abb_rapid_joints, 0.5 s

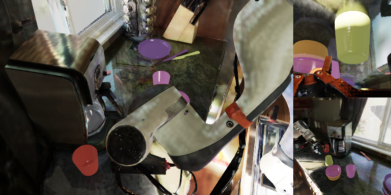R joints 54 8 -19 -128 -45 115 130, 477 155 114, 23 -63 -74, 93 37 -2, 88. Camera 279 547 684, 29 -65 -70, -91 -41 0
MoveAbsJ [54.1,7.6,-18.9,-128.3,-44.5,115.0,130.2], vmax, fine, tool0;
g_MoveTo 87.7;

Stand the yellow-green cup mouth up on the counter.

MoveAbsJ [54.2,6.6,-18.9,-129.3,-44.9,114.3,132.2], vmax, fine, tool0;
g_MoveTo 87.8;
